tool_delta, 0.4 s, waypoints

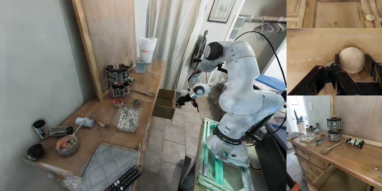R 392 712 967, -67 72 17, -24 0 -97, 45. Camera 817, 3 55 84, 100 -6 0

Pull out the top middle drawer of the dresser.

R526503480501505501483
